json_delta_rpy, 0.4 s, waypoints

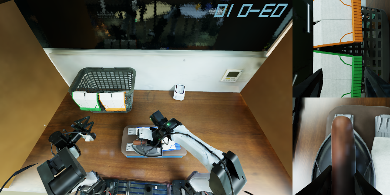R 202 -10 150, -2 52 -85, 100 3 -1, 29. L 315 338 200, 89 -46 -3, -4 -1 -100, 58. Camera -63 -19 862, 65 2 -76, 1 -100 -2

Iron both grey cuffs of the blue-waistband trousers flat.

{"right": {"position": {"x": 2.7, "y": 37.0, "z": -9.7}, "rotation": {"roll": -2.9, "pitch": 0.4, "yaw": -1.0}, "grip": 0.00}, "left": {"position": {"x": 0.1, "y": -0.1, "z": 0.0}, "rotation": {"roll": 0.1, "pitch": 0.0, "yaw": 0.0}}}
